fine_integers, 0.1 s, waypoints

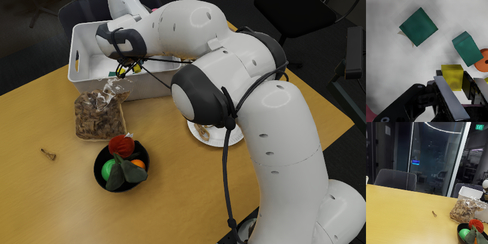R 757 -95 36, 10 -2 -100, 28 96 1, 27. Camera 127 204 763, 37 -32 -87, -66 -75 0
75690,-9531,3648,4247,30133,-36,2664

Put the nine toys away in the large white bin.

76398,-9590,3239,4085,30061,-35,86
